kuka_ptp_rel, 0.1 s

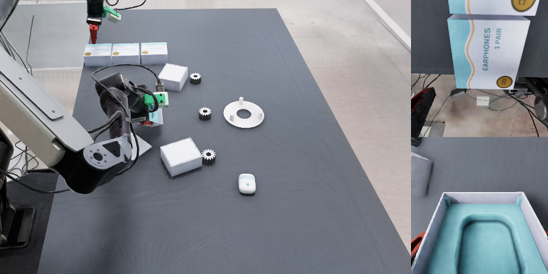R joints 8 140 -44 -61 -65 107, 336 -59 82, 35 52 -78, 2 -84 -55, 83. L joints -14 97 -28 19 83 -70, 153 357 114, -17 -1 -99, -2 -100 1, 99. Camera 369 -921 820, 12 70 -71, 99 -14 4

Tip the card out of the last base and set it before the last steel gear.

R: PTP_REL {A1 -3.69, A2 1.97, A3 -3.19, A4 -12.55, A5 0.56, A6 -4.07}
R: GRIP(76.1)
L: GRIP(99.8)
